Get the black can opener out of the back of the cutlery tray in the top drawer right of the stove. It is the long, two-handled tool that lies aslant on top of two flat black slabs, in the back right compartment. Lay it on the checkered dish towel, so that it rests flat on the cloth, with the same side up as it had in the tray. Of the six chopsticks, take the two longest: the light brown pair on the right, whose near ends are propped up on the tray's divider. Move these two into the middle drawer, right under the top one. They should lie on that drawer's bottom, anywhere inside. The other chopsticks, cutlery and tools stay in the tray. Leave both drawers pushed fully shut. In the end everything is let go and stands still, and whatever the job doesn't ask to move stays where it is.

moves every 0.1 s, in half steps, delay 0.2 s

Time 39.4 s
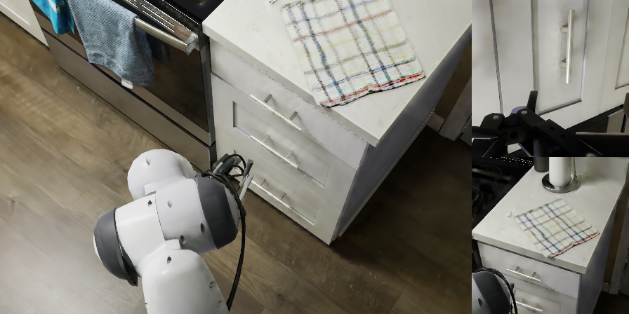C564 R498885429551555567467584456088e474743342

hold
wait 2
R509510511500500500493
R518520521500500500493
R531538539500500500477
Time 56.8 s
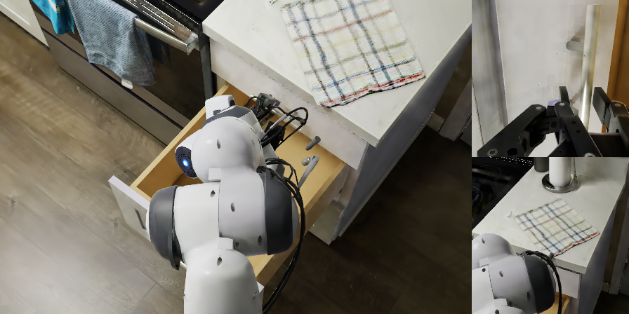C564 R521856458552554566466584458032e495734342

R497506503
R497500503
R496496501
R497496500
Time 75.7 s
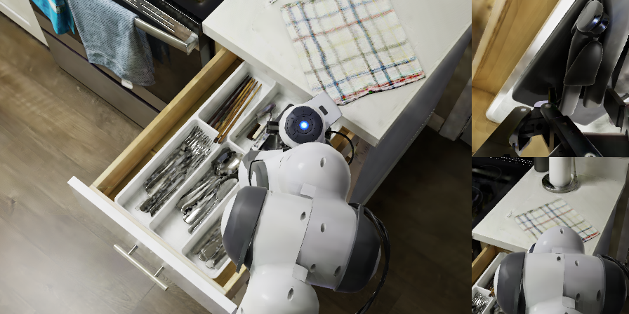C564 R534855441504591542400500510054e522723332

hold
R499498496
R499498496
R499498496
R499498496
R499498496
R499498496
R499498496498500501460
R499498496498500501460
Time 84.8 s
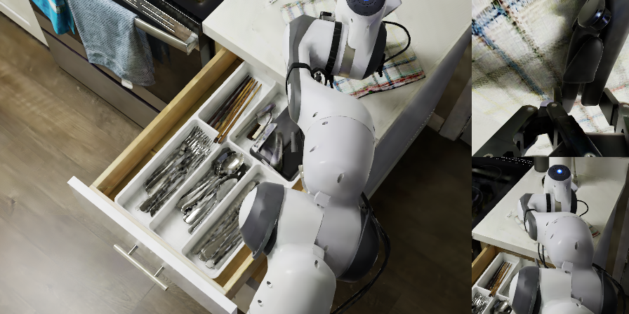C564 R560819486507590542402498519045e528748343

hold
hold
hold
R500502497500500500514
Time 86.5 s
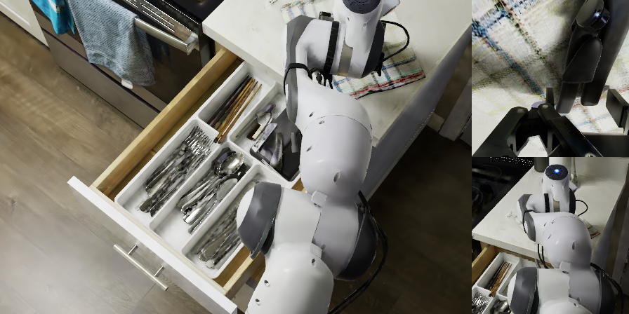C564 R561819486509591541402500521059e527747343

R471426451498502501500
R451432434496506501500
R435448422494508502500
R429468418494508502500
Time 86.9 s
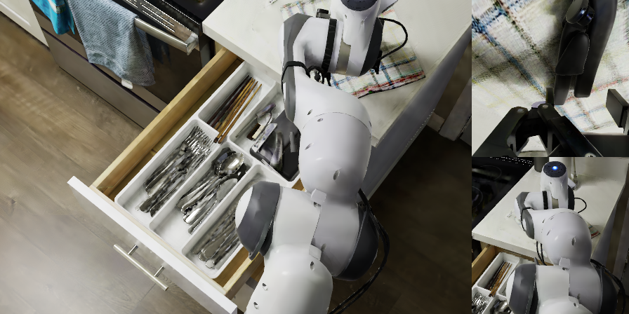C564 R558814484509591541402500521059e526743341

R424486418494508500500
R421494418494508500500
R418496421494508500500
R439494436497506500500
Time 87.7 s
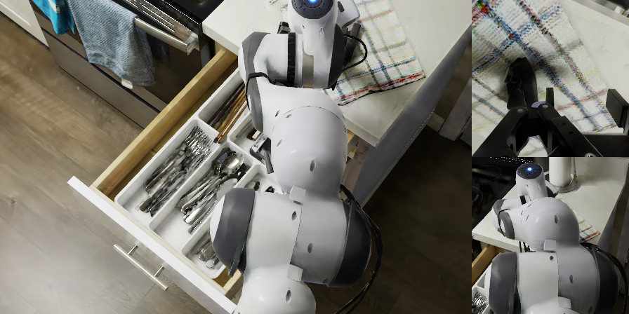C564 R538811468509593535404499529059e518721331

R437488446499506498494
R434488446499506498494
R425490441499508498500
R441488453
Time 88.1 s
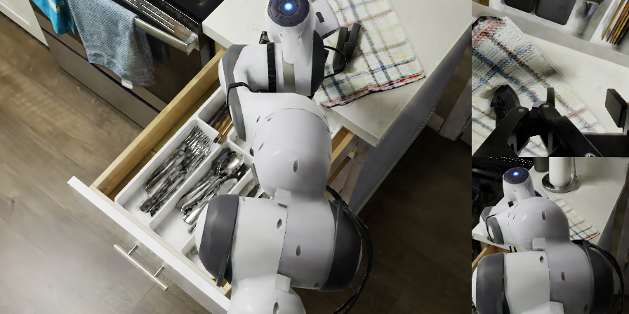C564 R529811461511594532406499533055e514715327

R437488452500506500500
R434488449500506500500
R425490444498506501500
R439488455
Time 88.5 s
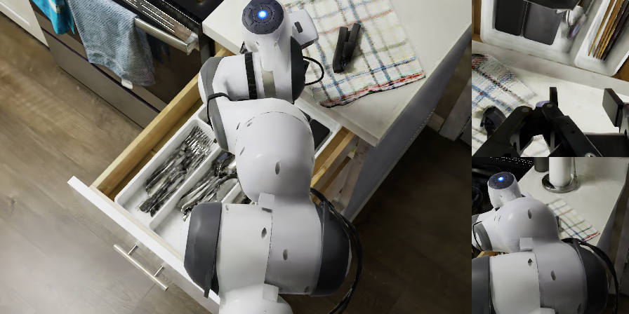C564 R519812455512595530407500537052e509711324

R438496453500504500500
R437504449500504500500
R433512444500506500500
R429524443
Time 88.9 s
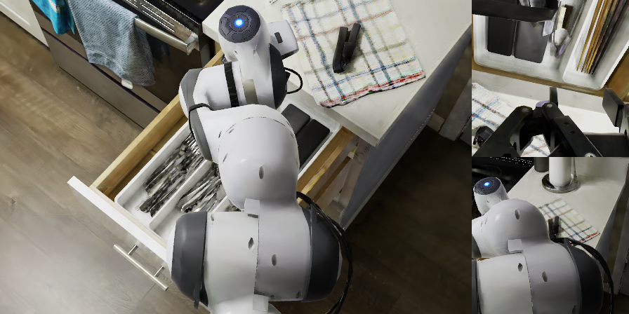C564 R509813447512595527409500541052e505707320

R430532441
R435538443503502500500
R453524456
R459520462
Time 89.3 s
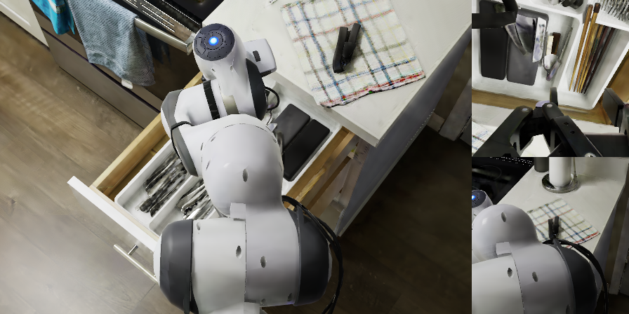C564 R500818440513596526410501543052e502705318

R464514468503500500500
R464514471
R465512475
R467508481503500500500
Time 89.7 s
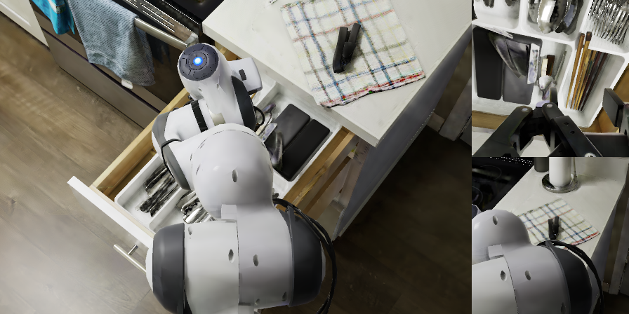C564 R495824434513596525410501544052e500705317

R473504484
R477500488
R478498490
R479496491
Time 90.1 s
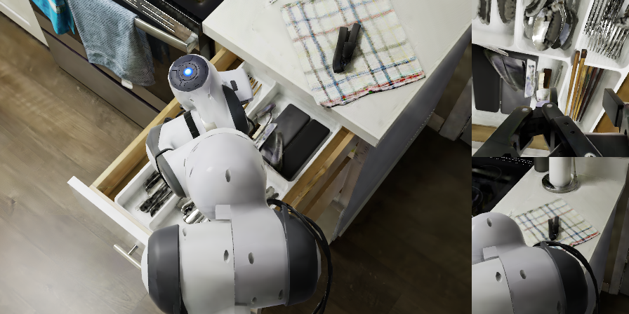C564 R491828430513596524411501546052e499704317

R479496491
R478496493
R480492496
R486488499
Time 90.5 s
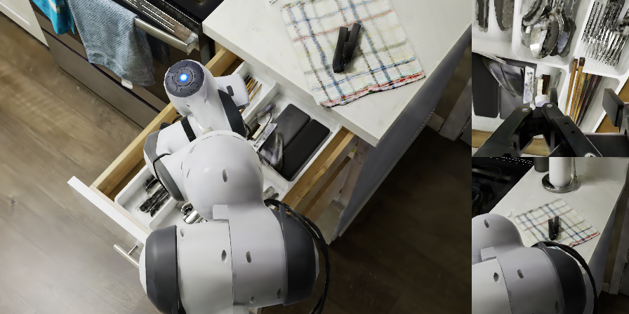C564 R490830429514596524411501546052e498704317

R489486502
R490484504
R490486504
R489486502
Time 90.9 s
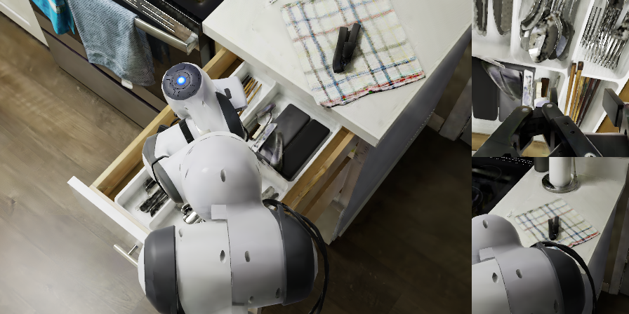C564 R489830428514596524411501546052e498704316

R490488501
R494492500
R497496500
hold
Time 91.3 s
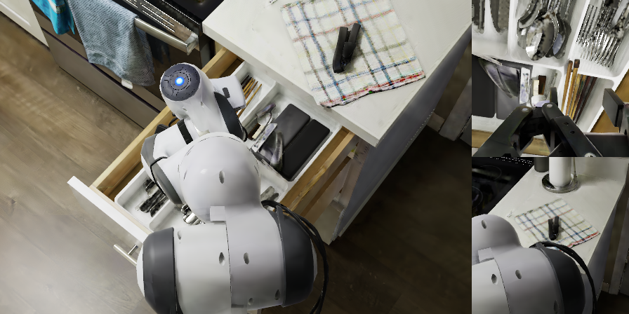C564 R488828429513596526411500545052e498704316

hold
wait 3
R502512506495502504495
R504524510490502506495
R507552520476502513488
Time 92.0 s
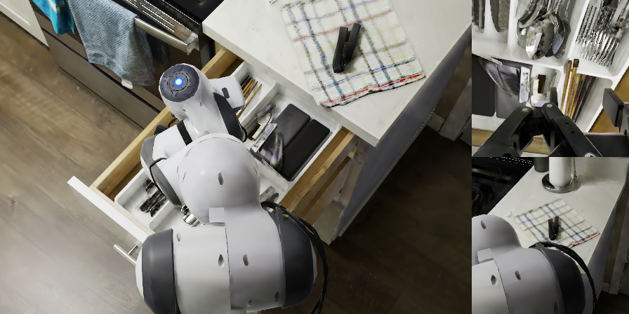C564 R488828428513596526410500545052e498704316

R509574529465502517492
R507572536468500518493
R503572540470498518494
R497568537473498518494
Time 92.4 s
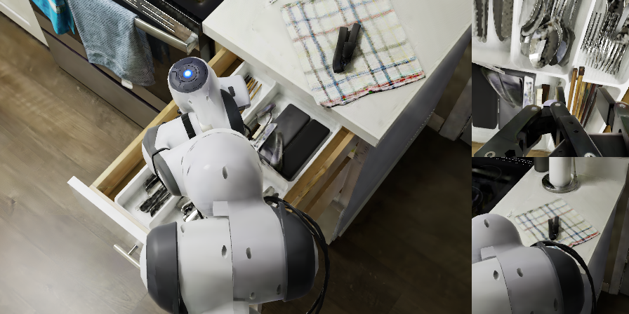C564 R490833428510598517412501547039e499706319

R492562531475498517495
R490550528479498516500
R487542522482498513500
R488534516486496512500
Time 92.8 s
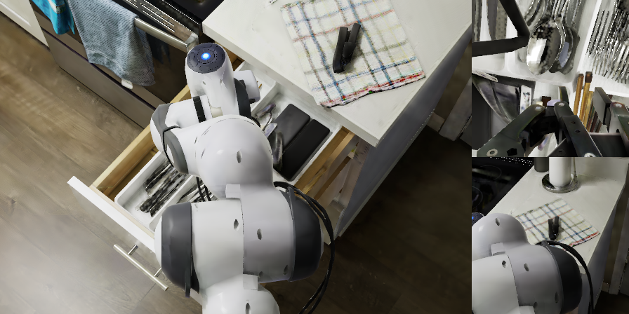C564 R491842432506600507412502547033e501714328

R486530512491496511500
R487528509491498511500
R490526506492498509500
R490524506492498509500
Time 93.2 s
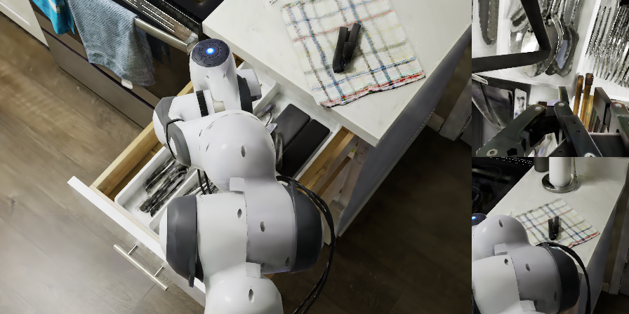C564 R491847433504600503412502547033e502718332

R490524506492498509500
R490518506494498508500
R490514506494498508500
R490510506494498508500
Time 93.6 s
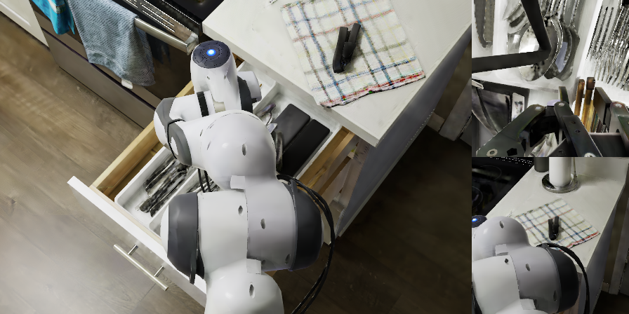C564 R491849433504600502412502547033e502720333

R490508506494498508500
R491508505494498508500
R490508504494498508500
R493506504495498507500
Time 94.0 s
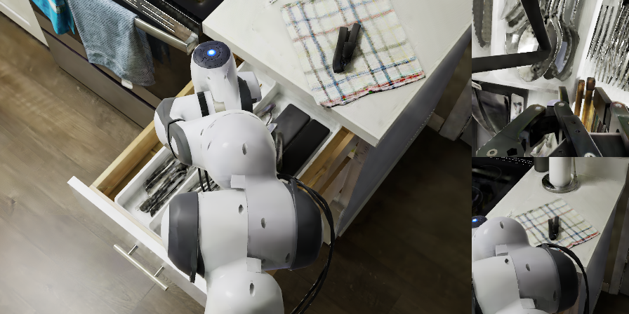C564 R491850434503600502412502547033e503720333

R495506504497498505500
R497502503
hold
hold
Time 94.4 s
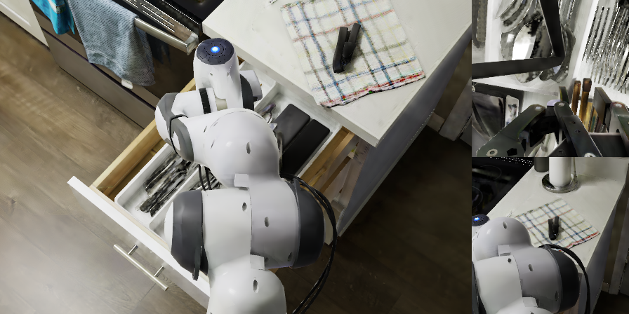C564 R490851434500600500411500546033e504722335

hold
hold
hold
hold
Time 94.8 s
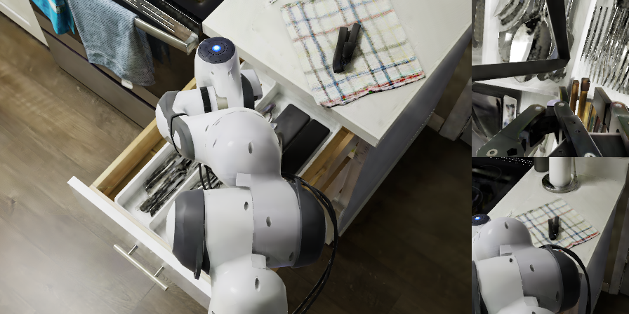C564 R490851435500600500411500546033e504722335

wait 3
R502498496500500500467
R502498496500500500467
R502498496500500500469
R502498496500500500480
R502498496500500500488
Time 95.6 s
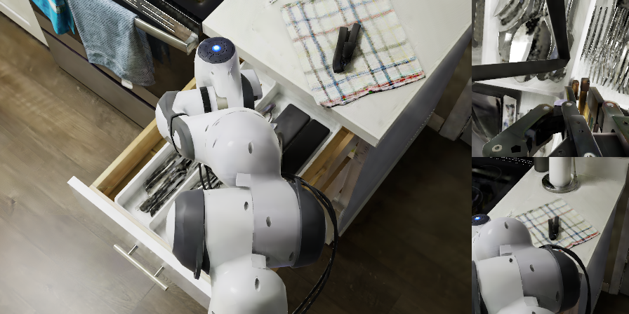C564 R490851435500600500411500546013e504722335

R502500496500500500488
R502498496500500500488
hold
hold
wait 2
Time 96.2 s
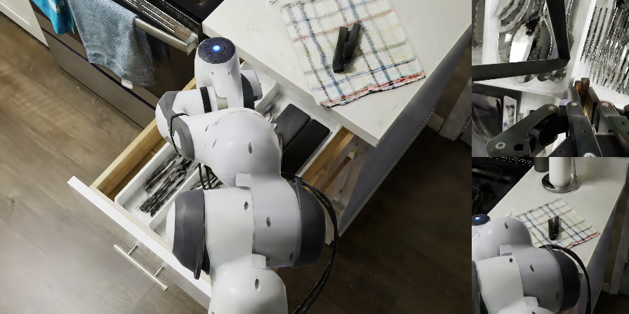C564 R490851434499600499411500546013e504722335

R500494500
R500486500
R492464494
R488444486
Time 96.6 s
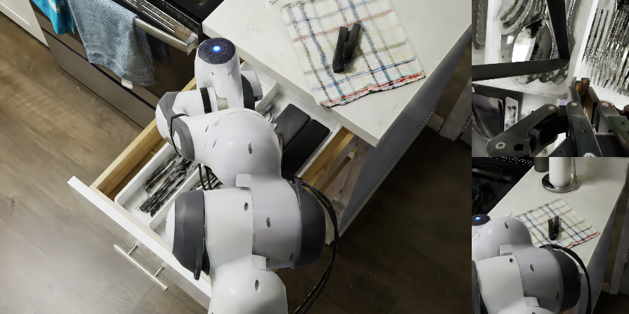C564 R490850434500600499411500546013e504721334

R474416473500496500490
R460394460499492498490
R451384453499480498490
R447382448499472498490
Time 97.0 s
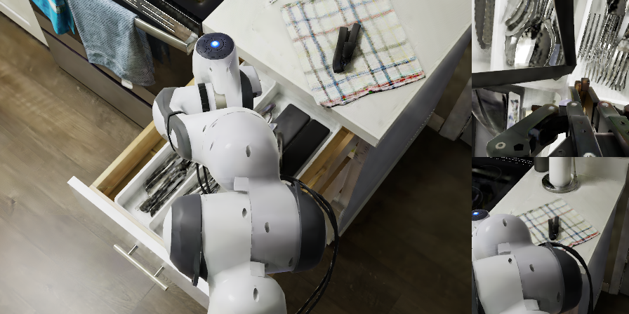C564 R488843433499600500411499546013e503717331

R456406456500472500490
R468432467500476500490
R484466479500484500490
R494488490500492500490
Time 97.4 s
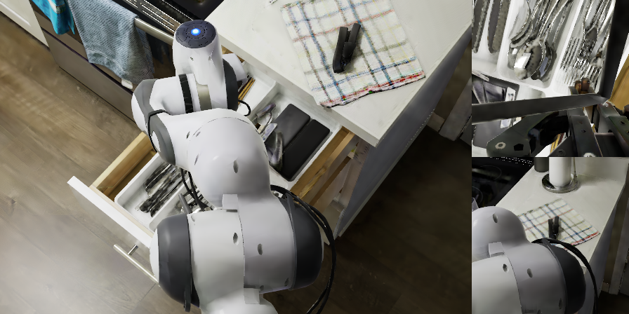C564 R481827427500600500406500535013e501708322

hold
R497502503
R497500505
R497498508
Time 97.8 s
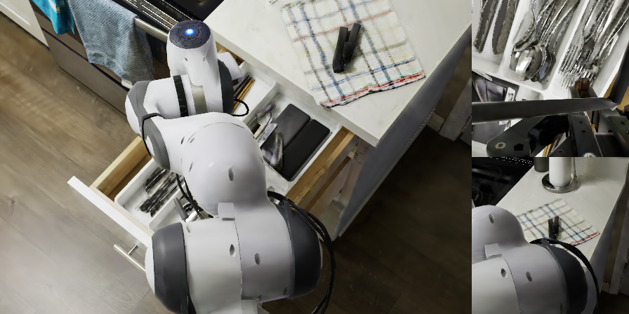C564 R480824424500600500405500530013e500706318

R497498508
R497498508
R497498508
R498498507
R498500507
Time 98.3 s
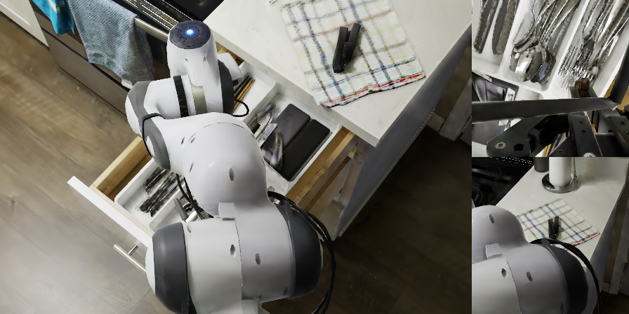C564 R480824424500600500405500530013e500706318

R500500506
R500502506
R500504503
R500504503
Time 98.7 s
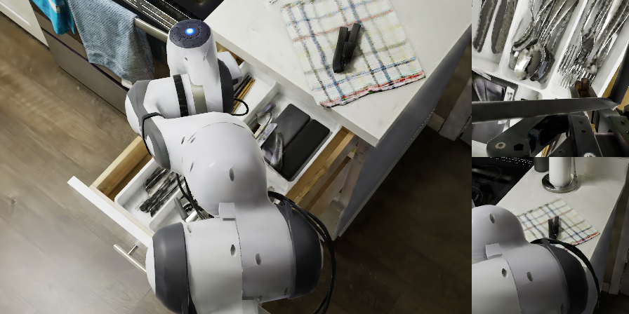C564 R480823425500600500405500530013e500706318

R488504492500494500490
R476502481500490500490
R456502461499482498490
R440500443499476498490
R435498432500474497490
R437494422503470495490
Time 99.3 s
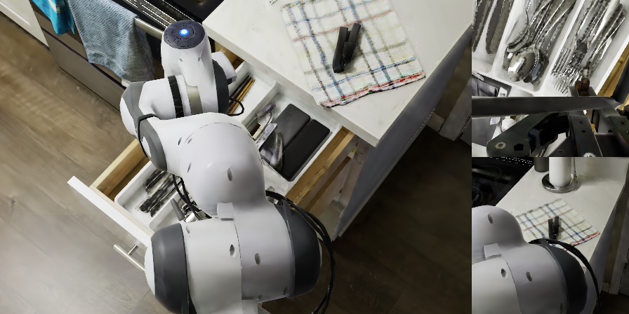C564 R475824423499600499403499524013e500705318

R439490418508468491490
R452490423509470489490
R456492419512464484490
R459494416516460478490
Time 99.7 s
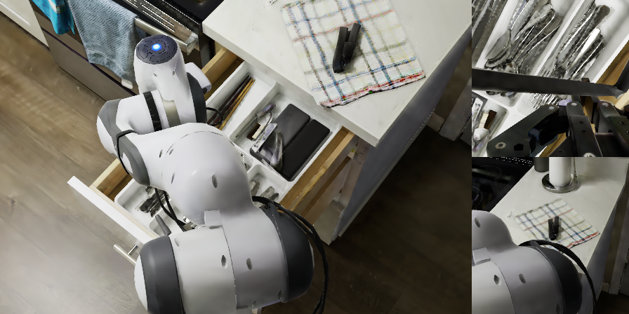C564 R464824414499600499401499510013e497703314

R476494433513468481490
R472494429514466480490
R471492427516464478490
R480494443514472483490
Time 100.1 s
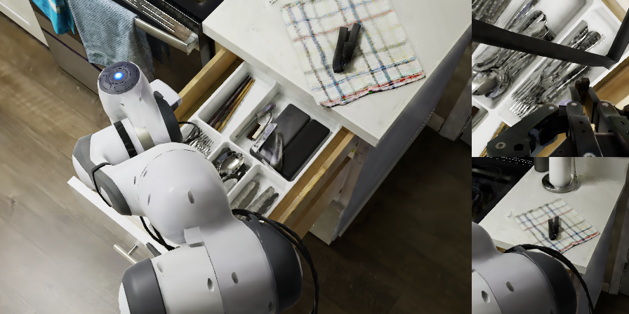C564 R456824404507600504401507491013e493699307

R473494436515470481490
R469492431517466480490
R478492445515474484490
R470492436517472483490
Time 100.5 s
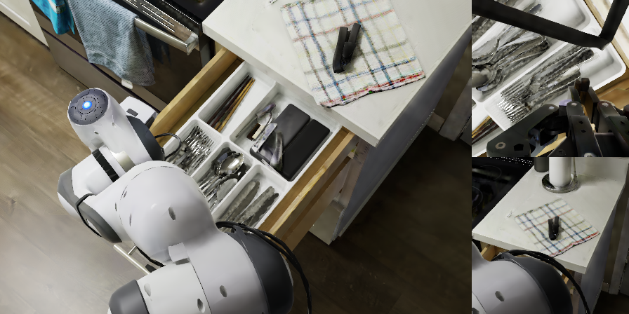C564 R450825396514598510405517473013e490697302

R467490431518468481490
R474490446517476486490
R467490438518472484490
R464490434520468483490
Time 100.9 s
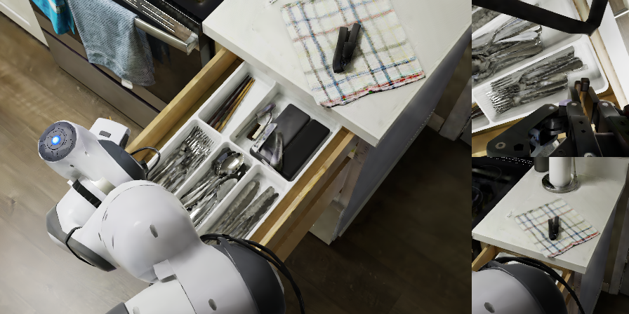C564 R445825389519597517412525460013e488695297

R475490447517476486490
R467490438517472486490
R465490435518466484490
R474488449516474488490
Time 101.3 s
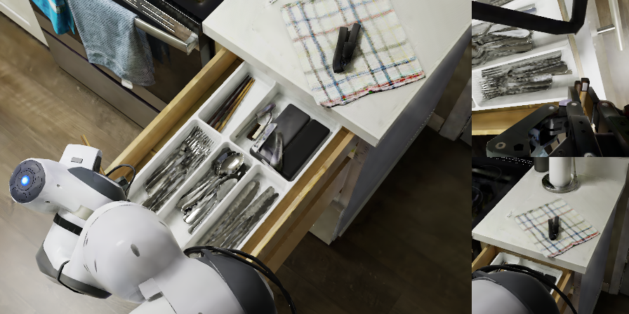C564 R439826380524594526422534448013e486694292

R467490441518472487490
R463488436520468483490
R474488451518474487490
R483504446517476486490
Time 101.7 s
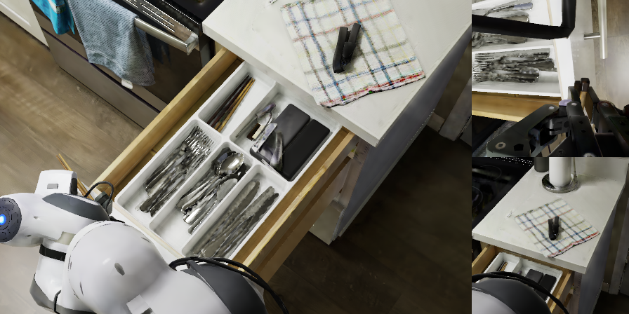C564 R433826373526591534433542438013e485693289

R494518447518478484490
R511542451519484486490
R522562455518490490490
R528576462515496493490
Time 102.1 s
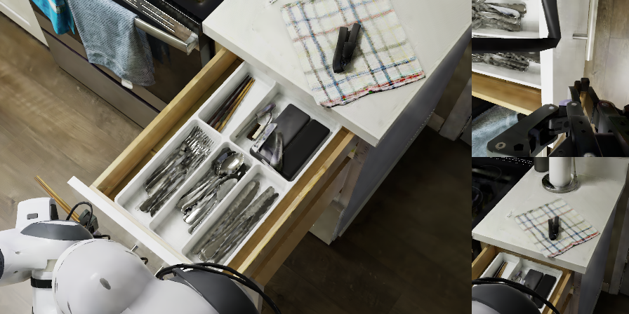C564 R429828365526586543446550432013e483693287

R533586468512500495490
R532590472512500495490
R533592474512502495490
R523570480509502498490
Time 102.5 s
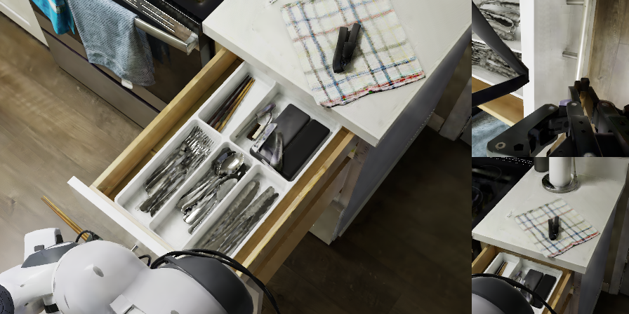C564 R433839360528582549451557433013e481695292

R520566483509502498490
R518556487510502499490
R518552490511502498490
R515548490510500499490
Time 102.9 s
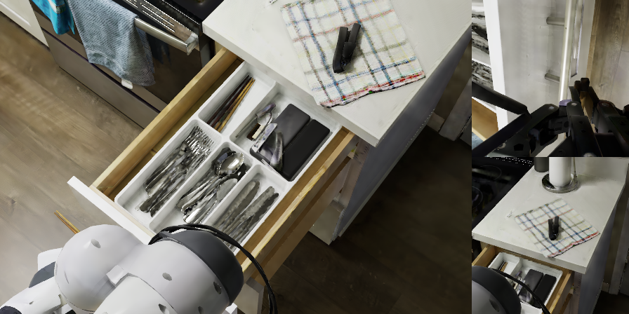C564 R438850356530580551453559435013e479699301

R512540492510500499490
R507532496508500501490
R507526499508500501490
R504522502508500501490
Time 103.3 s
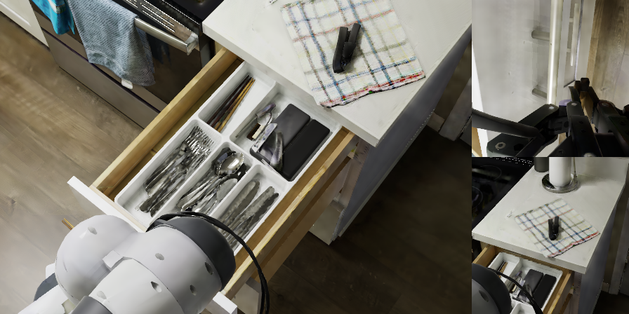C564 R441857354532579553454562436013e476703307

R504520502508500501490
R503520500508500501490
R503520500507500502490
R501514502507500502490
